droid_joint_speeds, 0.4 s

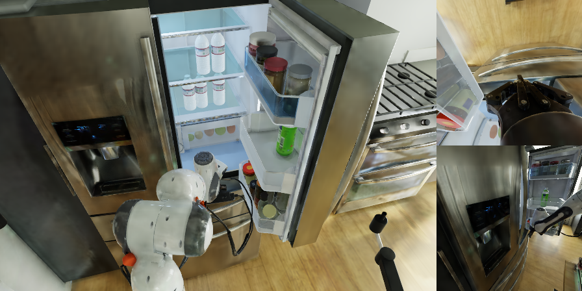R joints -35 2 14 -139 -4 155 -13, 514 -197 284, 22 -12 -97, 9 99 -10, 0. Camera -268 -109 1322, 73 -11 -68, -17 -99 -2

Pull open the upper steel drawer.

[0.01, 0.32, 0.00, 0.22, 0.13, -0.05, -0.32, 1.00]
